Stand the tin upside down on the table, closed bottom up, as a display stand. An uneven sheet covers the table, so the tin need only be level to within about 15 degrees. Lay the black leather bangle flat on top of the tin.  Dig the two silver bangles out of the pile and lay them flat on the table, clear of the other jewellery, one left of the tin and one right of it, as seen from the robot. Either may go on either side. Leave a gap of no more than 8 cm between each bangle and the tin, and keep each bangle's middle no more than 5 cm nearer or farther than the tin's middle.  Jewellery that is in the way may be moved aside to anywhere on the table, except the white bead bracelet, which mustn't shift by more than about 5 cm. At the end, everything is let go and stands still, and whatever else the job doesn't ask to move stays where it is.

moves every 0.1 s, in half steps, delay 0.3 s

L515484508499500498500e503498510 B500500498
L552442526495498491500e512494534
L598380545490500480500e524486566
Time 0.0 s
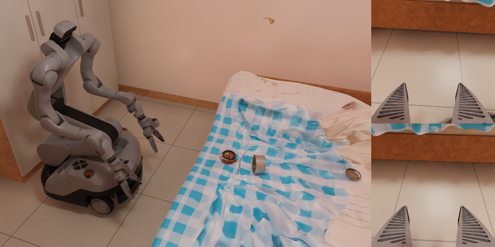C534 R425868607550585483470499405119e312765654 L453870716548586484471498404119e344765765 E500533

L627318551487506472500e536474591
L623270527486516469500e546462603
L596244493489528466500e549450606
L553248461494536466500e547440599
L508282443499538471500e543438585
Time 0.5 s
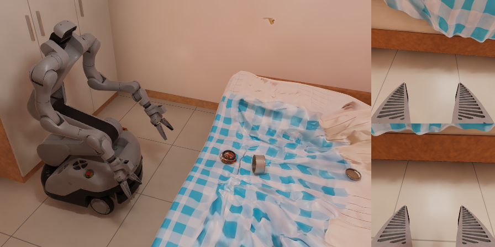C534 R424868607550585483470499405119e312765654 L473841722559576474468493405119e349761777 E500533

L480336443502536479500e534446565
L476404463505524488500e522464539
L487464485503510497500e511484515
L498492499
hold
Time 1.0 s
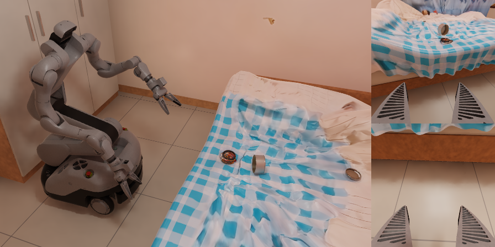C534 R424868607550585483470499405119e312765654 L479788711564560452441498419119e359748798 E500533

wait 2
R515490500499500498500e505500496
R559458501500500492500e519502488
R613414507501498483500e540504473
R658370510499496477500e559504461
R679336516498494473500e575502452
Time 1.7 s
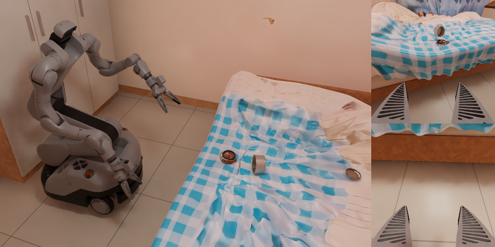C534 R427866607551584483470499405119e314765653 L478785710563560451439499421119e361747799 E500533

R682310526498492471500e584496445
R670296536494488473500e588490439
R649292542492486475500e589482437
R620300543491484478500e586476440
R592320541488484483500e577472445
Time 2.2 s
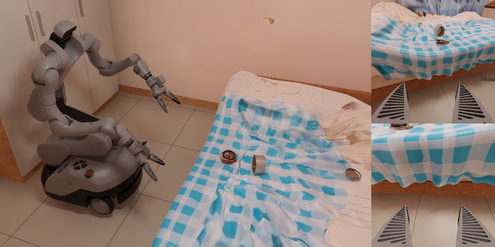C534 R466830615567573487475506403119e329765643 L478785710563560451439499421119e361747799 E500533

R566352538488486487500e567472452
R544386526488488489500e550476464
R525430513491492492500e528484477
R510470505e512492490
R501492502
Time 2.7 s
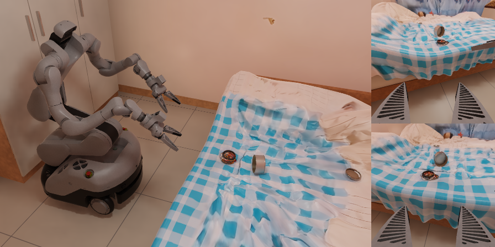C534 R490789627579561492489502401119e347760631 L478785710563560451439499421119e361747799 E500533

hold
hold
hold
hold
B505500500
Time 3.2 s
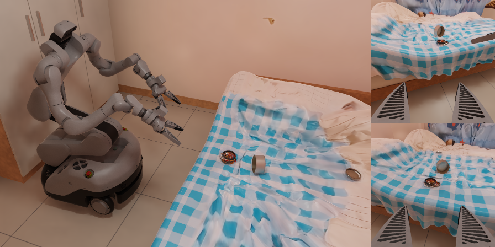C534 R492782628581559492491499400119e351758628 L478785710563560451439499421119e361747799 E500533

B510500500
B515501500
B519501500
B521501500
B522501500
B522501500
B522502500
B522502500
B522502500
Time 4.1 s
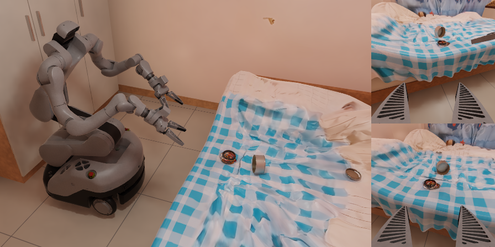C534 R497782627581559492491499400119e355758627 L483785708563560451439499421119e365747798 E500533

B522502500
B522502500
B522503500
B522503500
B522503500
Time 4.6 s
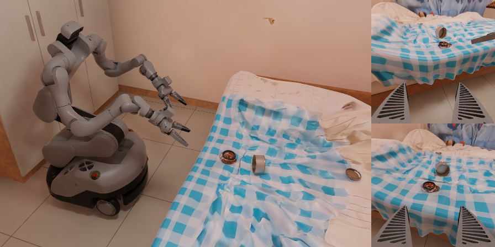C534 R503782625581559492491499400119e361758625 L489785707563560451439499421119e371747796 E500533

B522503500
B522502500
B522502500
B522502500
B522502500
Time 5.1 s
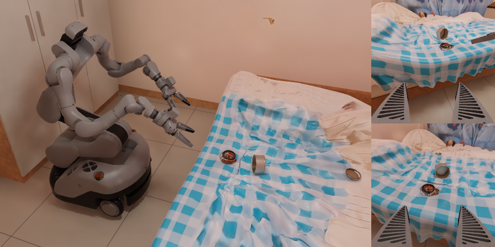C534 R508782624581559492491499400119e367758623 L495785705563560451439499421119e377747795 E500533

B522503500
B522503500
B522503500
B522503500
B522502500
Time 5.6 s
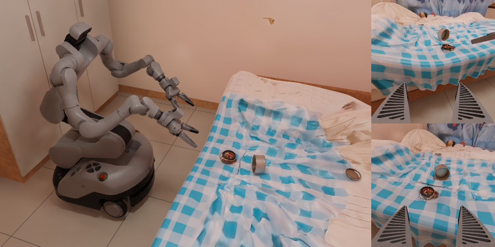C534 R514782622581559492491499400119e373758622 L501785704563560451439499421119e383747793 E500533

B522502500
B522502500
B522502500
B522503500
B522503500
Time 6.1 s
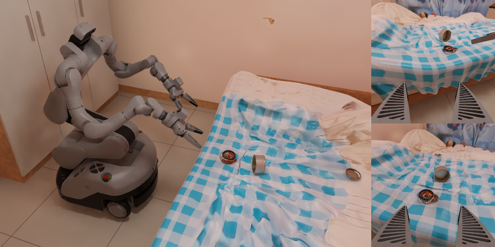C534 R520782620581559492491499400119e379758620 L507785702563560451439499421119e389747792 E500533

B522503500
B522503500
B522502500
B522502500
B523502500
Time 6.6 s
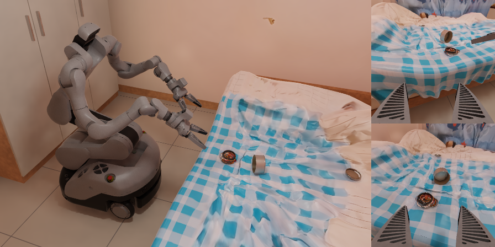C534 R526782619581559492491499400119e385758619 L513785701563560451439499421119e395747790 E500533

B523502500
B523503500
B522503500
B522503500
B522503500
